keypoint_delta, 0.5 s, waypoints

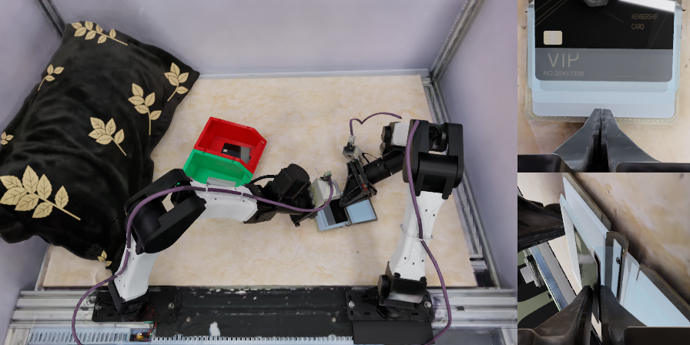R 193 928 431, -83 51 -23, 50 86 11, 7. L 114 931 402, 75 63 19, 24 1 -97, 0. Camera 953, -4 87 49, 100 4 0

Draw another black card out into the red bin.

R499499501503506501498497500 L516470504497504499497504499
